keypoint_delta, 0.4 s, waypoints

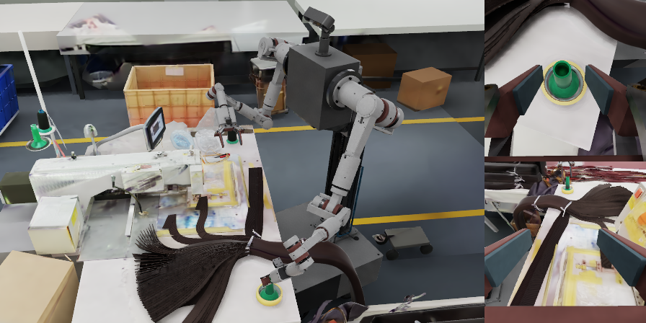R -44 1036 1642, 21 53 -82, -97 0 -25, 77. L 104 1191 1007, -25 82 52, 91 1 42, 52. Base. Camera 1277, 0 56 83, 100 0 0

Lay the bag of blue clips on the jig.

R500500500504499501495500499 L514458471522500510475498487 B500500499
